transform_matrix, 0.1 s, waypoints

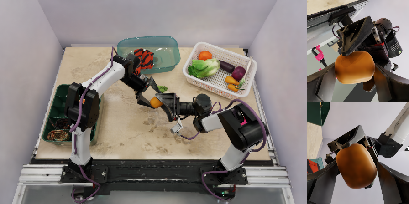R 280 -11 207, 1 100 4, -24 -4 97, 70. L 278 -9 204, -36 -79 -49, 57 -60 56, 62. Camera -154 6 977, 48 0 -88, 1 -100 0
right matrix: -0.972 -0.237 0.010 0.280 0.019 -0.036 0.999 -0.011 -0.236 0.971 0.039 0.207; gripper: 0.070
left matrix: 0.742 0.566 -0.358 0.278 0.078 -0.605 -0.793 -0.009 -0.665 0.560 -0.493 0.204; gripper: 0.062

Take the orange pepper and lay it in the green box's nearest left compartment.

right matrix: -0.972 -0.235 0.016 0.280 0.025 -0.034 0.999 -0.011 -0.234 0.971 0.039 0.207; gripper: 0.071
left matrix: 0.748 0.561 -0.356 0.278 0.078 -0.607 -0.791 -0.006 -0.660 0.563 -0.498 0.203; gripper: 0.050
